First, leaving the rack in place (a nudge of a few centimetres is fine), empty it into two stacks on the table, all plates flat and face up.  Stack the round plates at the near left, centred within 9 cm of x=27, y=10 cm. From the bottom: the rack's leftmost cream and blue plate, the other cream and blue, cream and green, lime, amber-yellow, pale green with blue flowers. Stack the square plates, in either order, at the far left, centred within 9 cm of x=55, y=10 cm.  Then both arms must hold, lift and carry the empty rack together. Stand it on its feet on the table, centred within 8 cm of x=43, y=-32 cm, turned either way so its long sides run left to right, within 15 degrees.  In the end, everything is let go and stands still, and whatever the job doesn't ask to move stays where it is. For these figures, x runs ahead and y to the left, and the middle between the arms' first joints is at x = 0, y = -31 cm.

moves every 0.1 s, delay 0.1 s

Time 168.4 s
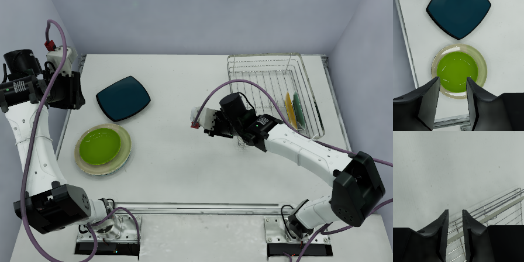C561 R515700366449571549521455587018 L409665369513572568598499482036

R548510497484514505500
R547510496483514505500
R546510496483514505500
R545510495483513505500
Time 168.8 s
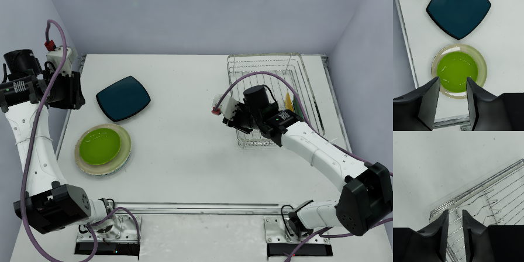C561 R530698369453571552538463585018 L409665369513572568598499482036

R544510495483513506500
R529508493486509505500
R528505494486509506500
R528502495487509507500
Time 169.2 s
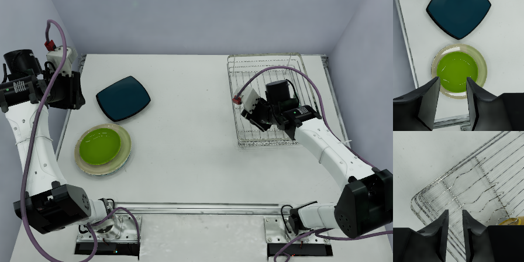C561 R544700371458575551552474581018 L409665369513572568598499482036

R536499499486511508500
R543496504487514508500
R540497504486514509500
R535502502485512509500
